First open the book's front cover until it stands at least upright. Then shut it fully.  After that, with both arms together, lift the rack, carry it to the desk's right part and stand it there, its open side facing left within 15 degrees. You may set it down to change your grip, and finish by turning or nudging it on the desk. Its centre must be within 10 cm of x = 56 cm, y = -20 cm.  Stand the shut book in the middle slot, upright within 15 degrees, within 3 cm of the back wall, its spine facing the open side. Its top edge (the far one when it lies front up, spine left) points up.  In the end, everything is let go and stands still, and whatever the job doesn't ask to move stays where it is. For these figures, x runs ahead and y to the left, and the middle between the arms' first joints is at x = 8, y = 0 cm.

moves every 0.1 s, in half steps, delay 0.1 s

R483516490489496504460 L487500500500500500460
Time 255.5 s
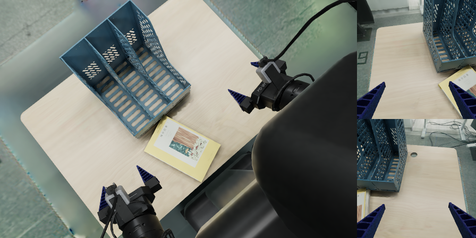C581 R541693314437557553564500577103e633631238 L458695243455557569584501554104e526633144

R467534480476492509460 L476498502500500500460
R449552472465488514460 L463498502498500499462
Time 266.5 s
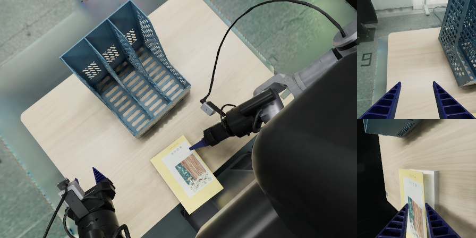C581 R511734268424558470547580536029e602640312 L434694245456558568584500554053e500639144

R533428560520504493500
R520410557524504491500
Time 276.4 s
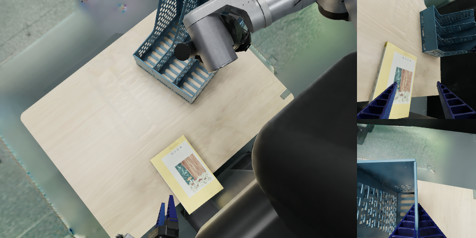C581 R539688345541577550578500437003e570611332 L491709222500543590529414541066e479618134

R500498493500520500497 L552564417503484470500
R499498492500518500497 L559572427502486471500
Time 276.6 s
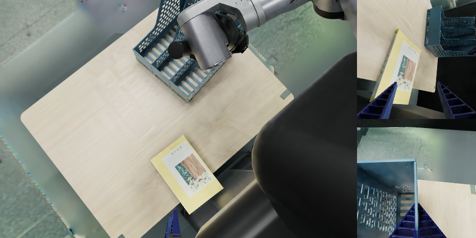C581 R539688344544577547573500432003e568611332 L496715213499542591516410541066e482622135

R501498496500512500497e480474503 L560582450501488476500
Re485468504 L556590465502492481500
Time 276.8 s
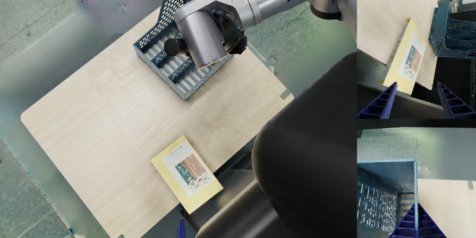C581 R539688343546577544570500428003e566609332 L503723208498541591505409541066e487630139

R503498502 L541580485501496488500
R503498502 L526574495
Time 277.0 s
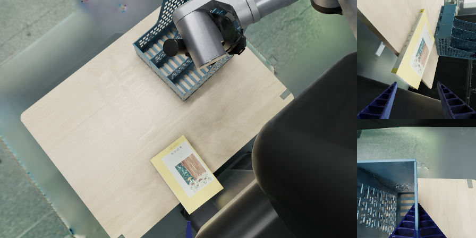C581 R539688343546577544570500428003e565607332 L508731206499540592500408540066e492638144

R503498502 L513552502
R503498502e485466504 L509534504
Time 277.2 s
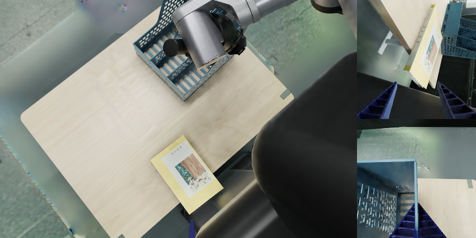C581 R539688343546577544570500428003e565606332 L509737207499540591500409540066e496644149

R503498502e486466502 L503516500
R502498504 L502504501
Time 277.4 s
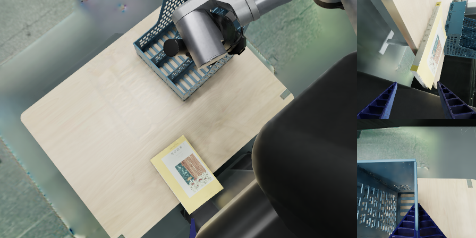C581 R539688343546577544569500428003e564604332 L509739207499541591500409541066e497646152

hold
hold
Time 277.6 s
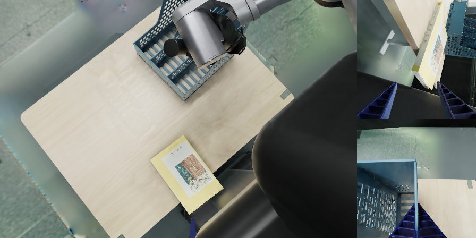C581 R539688343546577544570500428003e564604332 L509739206499541591500409541066e497647152

hold
hold
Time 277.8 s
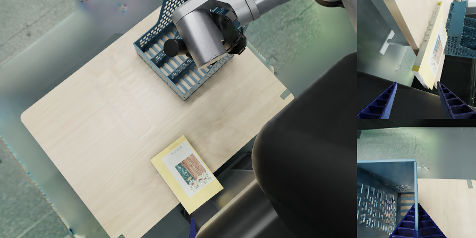C581 R539688343546577544569500428003e564603332 L509739206499541591500409541066e497647152

hold
hold
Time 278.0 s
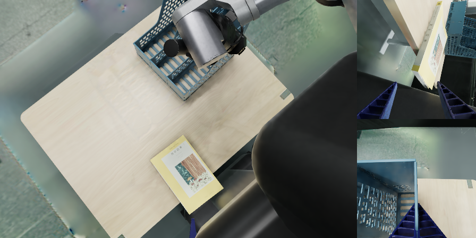C581 R539688343546577544569500428003e563603332 L509739206499541591500409541066e497647152

hold
hold
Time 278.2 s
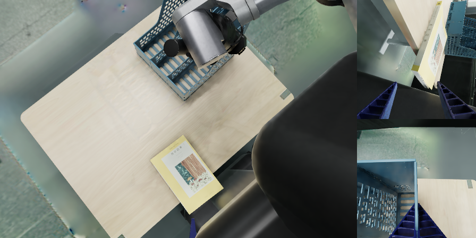C581 R539688343546577544569500428003e563603332 L509739206499541591500409541066e497647152

R500500500500500500540 L500506523501498498500
R500500500500500500540 L501510546
R484480488502498501537 L500512560503500500500
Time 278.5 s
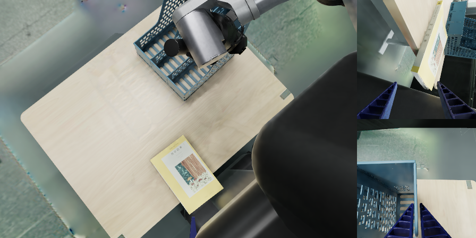C581 R540688343547576544569499428031e563602332 L510740211499541591499409541066e497648153

R472460477502498501518e466456495 L496512562504500501500
R463452470499498502506e459444492 L497512560
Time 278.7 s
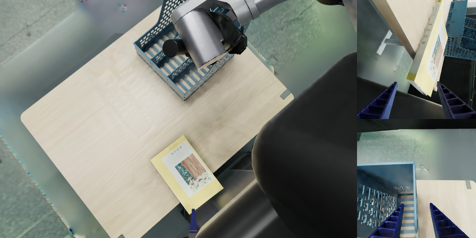C581 R538685341547576544569499427048e561599332 L510741217499539592499408539066e497649156

R465450476 L498514553502500501500
R476464479 L497510540
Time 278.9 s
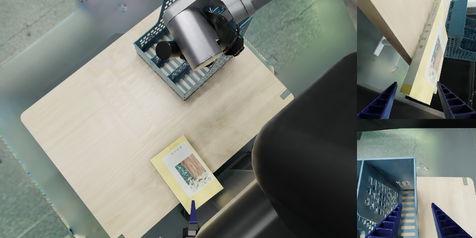C581 R534678338547576544569500427049e557594331 L510743224499538593499407538066e497651159

R479478484 L497508528
R490490490e485474494 L497506508
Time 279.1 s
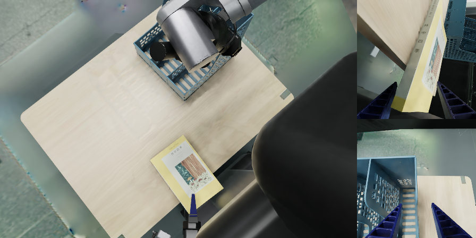C581 R533677337547576544569499428049e555592330 L510744226499538592499408538066e497652160

R494496495e489476494
hold
